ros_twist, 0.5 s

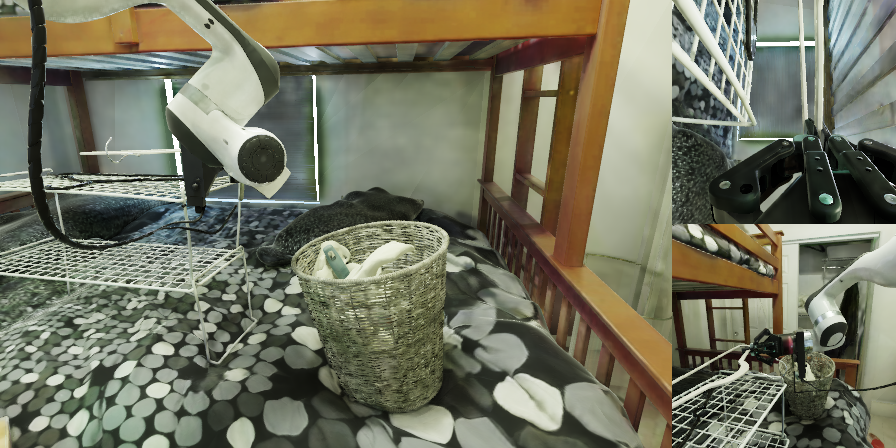R 567 367 418, 26 96 -7, 5 6 100, 5. Camera 219 -467 524, 58 76 -30, 79 -61 -1

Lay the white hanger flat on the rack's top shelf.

twist: {linear: {x: 0.000, y: 0.001, z: -0.039}, angular: {x: 0.01, y: 0.01, z: 0.00}}
gripper: {position: 0.000}
